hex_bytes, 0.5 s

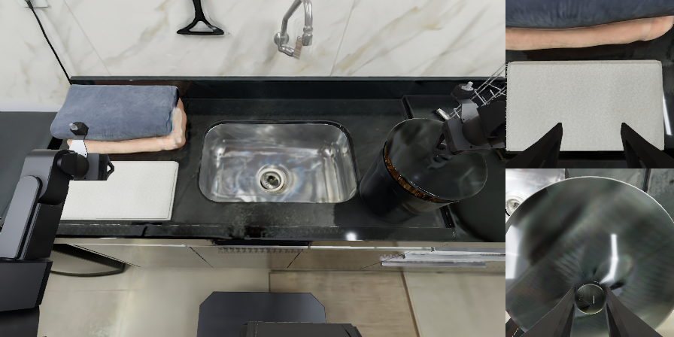R 431 499 316, -2 98 20, 100 0 7, 29. L -425 616 332, 0 91 42, 100 0 -2, 59. Camera 931, -1 88 47, 100 1 0

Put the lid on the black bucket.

7E78268AC7FA8087FFFFF80080080080080080067D
